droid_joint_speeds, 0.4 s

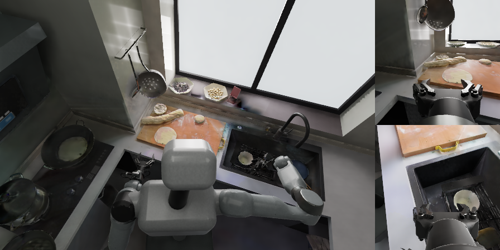R joints 43 -9 -108 82 41 -4 -48, 362 -522 35, 33 36 -87, 76 -65 2, 81. L joints 99 -74 -34 -128 -12 17 1, 409 215 153, 95 -13 -30, -14 -99 1, 89. Camera -191 -16 1377, 56 -4 -83, -3 -100 2

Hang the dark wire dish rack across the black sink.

[-0.20, 0.49, -0.30, -0.52, 0.26, 0.49, 0.00, 0.26, 0.00, 0.00, 0.00, 0.00, 0.00, 0.00, 0.00, 0.00]
